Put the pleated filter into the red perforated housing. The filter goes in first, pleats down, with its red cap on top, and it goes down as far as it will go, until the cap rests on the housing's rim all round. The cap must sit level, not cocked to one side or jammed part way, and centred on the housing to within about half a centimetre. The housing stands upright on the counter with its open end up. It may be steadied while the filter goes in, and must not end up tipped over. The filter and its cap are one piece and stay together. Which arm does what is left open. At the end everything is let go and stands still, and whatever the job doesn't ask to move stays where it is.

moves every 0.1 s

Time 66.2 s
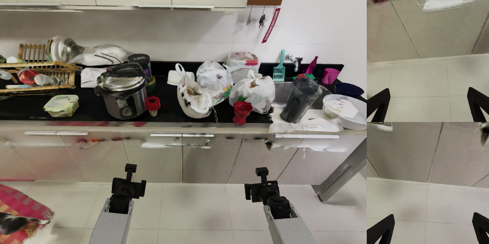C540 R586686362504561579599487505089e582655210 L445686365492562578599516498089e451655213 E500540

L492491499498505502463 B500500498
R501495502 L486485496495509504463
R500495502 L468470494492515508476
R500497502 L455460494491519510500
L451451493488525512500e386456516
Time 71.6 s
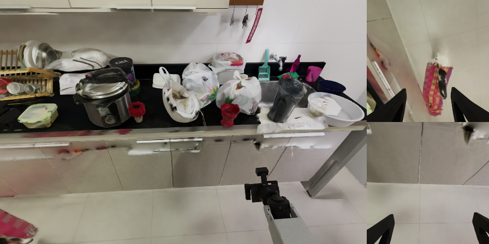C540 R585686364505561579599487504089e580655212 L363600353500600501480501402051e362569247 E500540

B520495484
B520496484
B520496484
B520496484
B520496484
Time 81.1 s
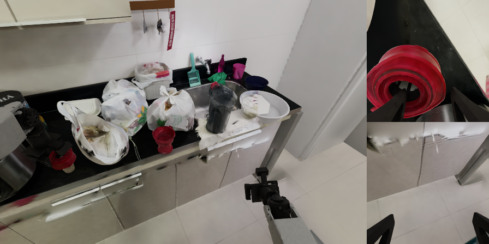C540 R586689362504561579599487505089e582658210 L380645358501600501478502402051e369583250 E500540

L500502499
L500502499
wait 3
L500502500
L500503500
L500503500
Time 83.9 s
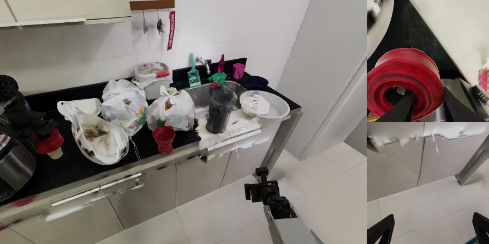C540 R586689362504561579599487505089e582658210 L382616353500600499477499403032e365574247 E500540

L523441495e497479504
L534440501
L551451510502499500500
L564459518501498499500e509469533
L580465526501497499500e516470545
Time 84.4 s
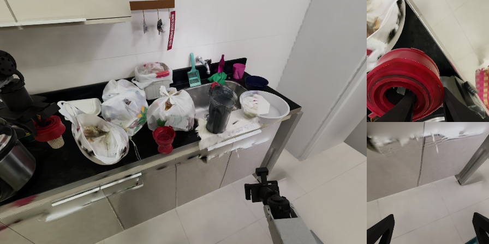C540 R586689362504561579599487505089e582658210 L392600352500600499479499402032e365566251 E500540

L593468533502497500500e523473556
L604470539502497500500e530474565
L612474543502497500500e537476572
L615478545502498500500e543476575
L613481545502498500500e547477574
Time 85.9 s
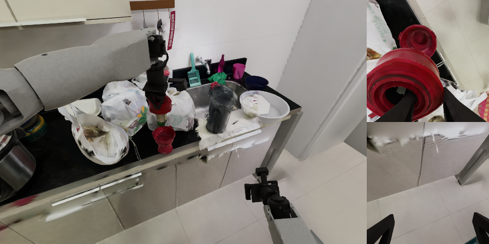C540 R586689362504561579599487505089e582658210 L481603388501600502487502401032e410554304 E500540

L510538500
L498529500
L497513501
hold
L500494502
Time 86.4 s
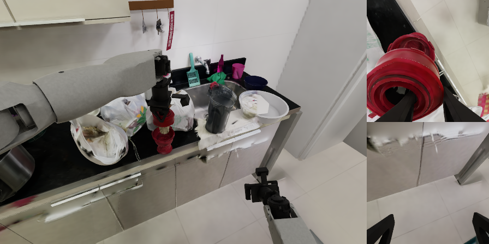C540 R586689362504561579599487505089e582658210 L482615387500600499488499401032e412559305 E500540

L500495502
L500495501
L499496501
L499498501
hold
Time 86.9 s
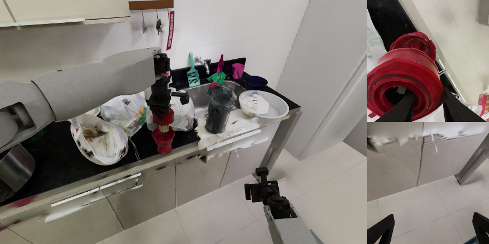C540 R586689362504561579599487505089e582658210 L481614387500600500488500401032e412559305 E500540

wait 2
L501509500
L500519500501500501500
L500529500
L500536498
L500537497
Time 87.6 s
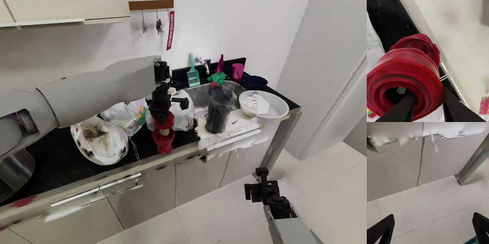C540 R586689362504561579599487505089e582658210 L481622389501600502489502401032e412563304 E500540

L500536498
L501530498
L501525498
L501519498
L501514499e502513498
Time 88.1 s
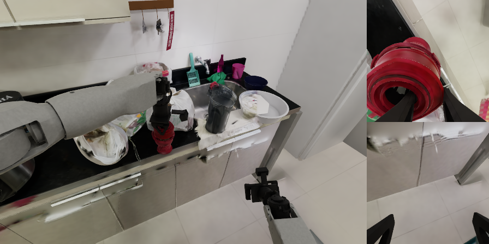C540 R586689362504561579599487505089e582658210 L481634388500600501490501401032e413569304 E500540

L501510499e501512498
L501508499
L500508497
L500505498
L500503498
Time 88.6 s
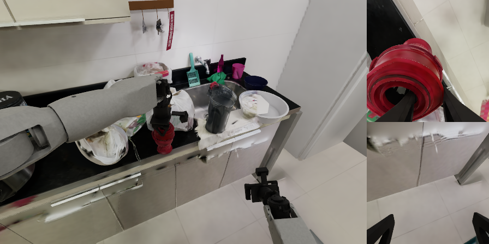C540 R586689362504561579599487505089e582658210 L481636388501600501489501401032e413572304 E500540

L500503498
L500502499
hold
L500501500
L498501500
L497501501
L497501501
L497501501
L498501500
hold
hold
L498500500
L498500500
L498500500
L498501500
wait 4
L499499500
L499497500
L499498500
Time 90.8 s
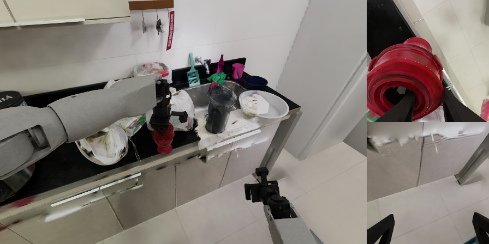C540 R586689362504561579599487505089e582658210 L480636388500600501489501401032e413572303 E500540

L498498500
L499501500
L500502500
hold
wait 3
L501500500500500500521
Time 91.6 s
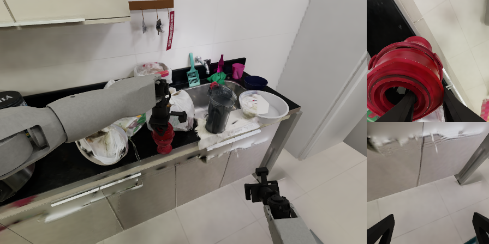C540 R586689362504561579599487505089e582658210 L480636388500600501489501401035e412572303 E500540

L501500500500500500521
L501500500501500500514
hold
hold
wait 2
L499489500
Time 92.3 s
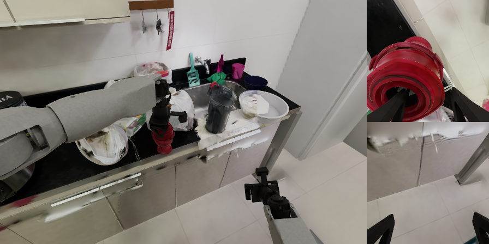C540 R586689362504561579599487505089e582658210 L480636388500600502489502401052e412571303 E500540

L499478500
L500463499
L500450501
L503449499
L504455496
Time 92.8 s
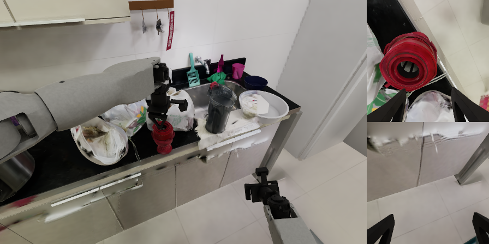C540 R586689362504561579599487505089e582658210 L480621387500600501489501401052e411564304 E500540

L503469493
L502479493
L501489496
L500496498e499492500
Le500494500
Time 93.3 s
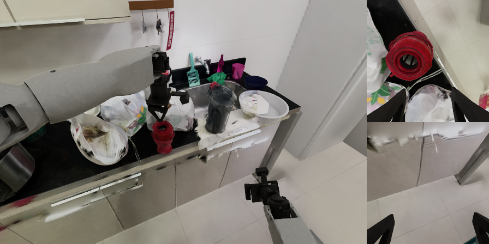C540 R586689362504561579599487505089e582658210 L481612385500600502489502401052e409559303 E500540

hold
L501497500
L501497500
hold
hold
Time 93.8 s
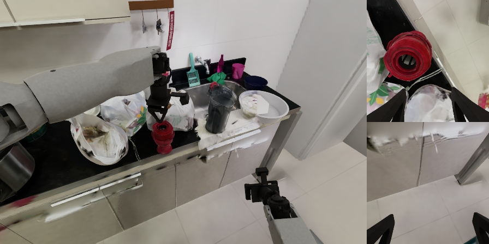C540 R586689362504561579599487505089e582658210 L481612385499600502489502401052e409558303 E500540

hold
hold
hold
hold
hold
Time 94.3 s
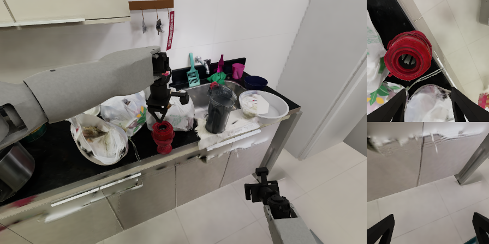C540 R586689362504561579599487505089e582658210 L481612385499600502489502401052e409558303 E500540

hold
hold
hold
hold
hold
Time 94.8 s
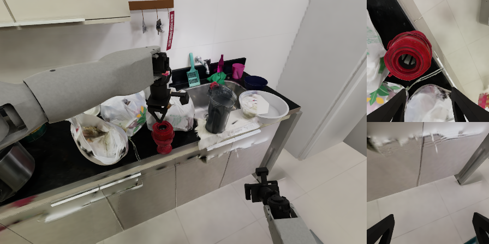C540 R586689362504561579599487505089e582658210 L481612385499600502489502401052e409558303 E500540

done
